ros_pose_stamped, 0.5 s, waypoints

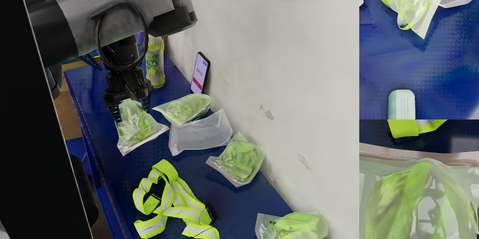R 227 -25 138, 2 -32 -95, -100 -8 0, 63. L 240 241 176, 47 -51 -72, -74 -67 0, 101. Camera 37 -740 789, 31 68 -66, 91 -41 0
right_pose: {position: {x: 0.2266, y: -0.0250, z: 0.1376}, orientation: {x: 0.724, y: -0.670, z: 0.118, w: 0.112}}
right_gripper: {position: 0.0632}
left_pose: {position: {x: 0.2398, y: 0.2411, z: 0.1756}, orientation: {x: 0.848, y: -0.376, z: 0.342, w: 0.149}}
left_gripper: {position: 0.1010}

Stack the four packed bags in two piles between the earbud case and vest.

right_pose: {position: {x: 0.2212, y: -0.0292, z: 0.0850}, orientation: {x: 0.754, y: -0.633, z: 0.134, w: 0.113}}
right_gripper: {position: 0.0223}
left_pose: {position: {x: 0.2399, y: 0.2414, z: 0.1756}, orientation: {x: 0.848, y: -0.376, z: 0.342, w: 0.149}}
